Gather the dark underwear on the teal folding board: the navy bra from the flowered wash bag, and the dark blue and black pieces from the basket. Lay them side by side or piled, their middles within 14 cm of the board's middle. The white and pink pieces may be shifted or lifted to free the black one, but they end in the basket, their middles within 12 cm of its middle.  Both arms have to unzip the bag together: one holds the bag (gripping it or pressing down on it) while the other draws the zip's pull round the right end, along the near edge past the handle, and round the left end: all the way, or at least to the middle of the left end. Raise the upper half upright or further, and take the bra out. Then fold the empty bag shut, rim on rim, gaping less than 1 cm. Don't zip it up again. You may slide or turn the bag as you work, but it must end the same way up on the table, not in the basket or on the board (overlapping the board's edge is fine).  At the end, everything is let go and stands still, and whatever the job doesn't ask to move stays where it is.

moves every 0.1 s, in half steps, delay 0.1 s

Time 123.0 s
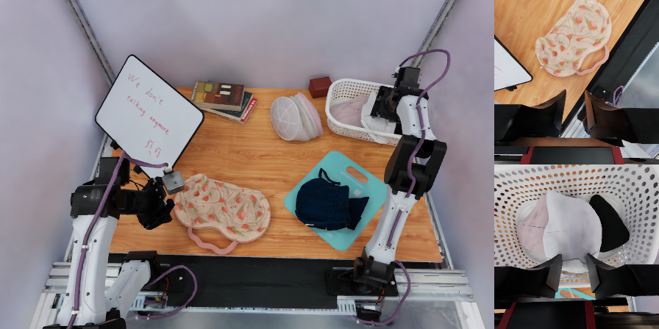C560 R618720429516581556593506464052 L451696325553579531550500414037

R572448489509510484500
R573448487507510483500
R572448489508510482500
R571448490509510480500
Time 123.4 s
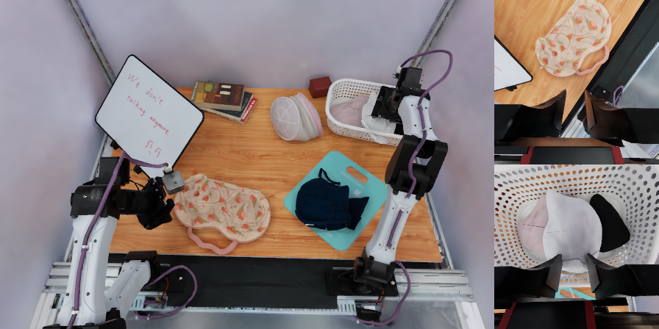C560 R619720429514582556593508465051 L451696325553579531550500414037

R571448490508512479500
R571448490508512479500
R571448490508512479500
R568450491508512479500
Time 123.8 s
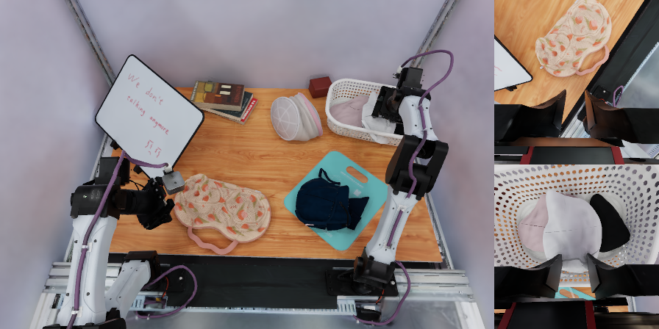C560 R619720428514582556593508465051 L451696325553579531550500414037

R564452494508512479500
R559456498509510480500
R553462501509510480500
R546466504508508482500
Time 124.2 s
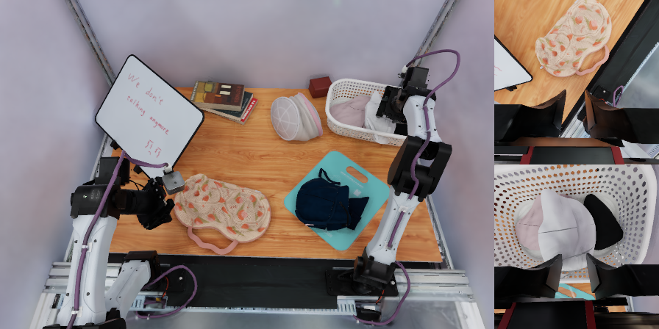C560 R622718427516581556593507464051 L451696325553579531550500414037

R534470509507506483500
R506476517508502491500
R475478527510494499500
R463478532513492505500
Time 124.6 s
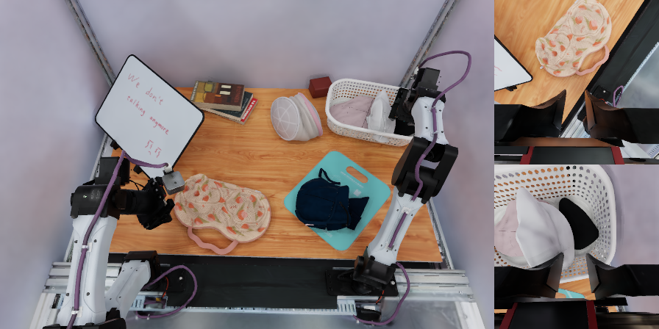C560 R634717423529580552590496456050 L451696325553579531550500414037

R463478532512490507500
R467480529512492507500
R478480522510494506500
R489486515509498505500
